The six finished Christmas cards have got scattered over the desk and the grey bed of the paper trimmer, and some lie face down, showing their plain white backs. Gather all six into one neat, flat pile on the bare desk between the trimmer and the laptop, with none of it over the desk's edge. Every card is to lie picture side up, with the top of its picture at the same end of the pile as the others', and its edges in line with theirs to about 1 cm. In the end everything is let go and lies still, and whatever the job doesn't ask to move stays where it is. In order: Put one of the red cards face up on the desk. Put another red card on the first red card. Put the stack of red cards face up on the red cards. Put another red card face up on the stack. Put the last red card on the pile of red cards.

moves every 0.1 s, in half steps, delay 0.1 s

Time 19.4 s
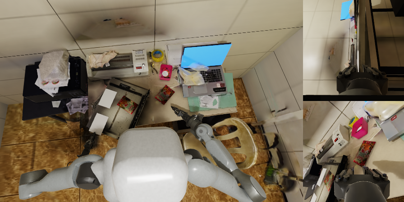C571 R541782335447553567571571500029e618714205 L398798293534500594500600500022e360708216

L501496506502500499478
L500498500500500500487
hold
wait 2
L498492501
L498484501
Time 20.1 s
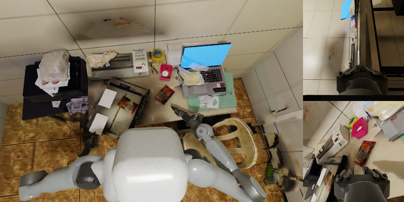C571 R541782335447553567571571500029e618714205 L398797294534499594500600501001e360708215

L511472508
L524464512
L562454525e495476494
L592448537e497482490
L616430545495504478499
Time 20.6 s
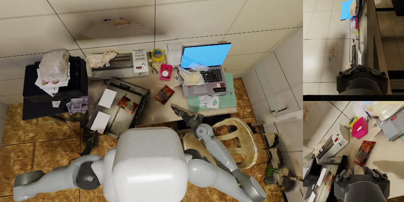C571 R541782335447553567571571500029e618714205 L406790297533501594498600499001e358702216

L624424547490510462499
L629426547485514452499
L630432549481514445499
L632438550476516438499e507524492
L635442551472518431499e515542486
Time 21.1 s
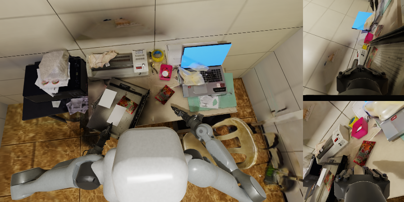C571 R541782335447553567571571500029e618714205 L441774310545501589540589478001e358703218

L632448553467518429499
L633458556463520427499
L633468561459522427499
L632480562455522429499
L620500565458520438499e567614522
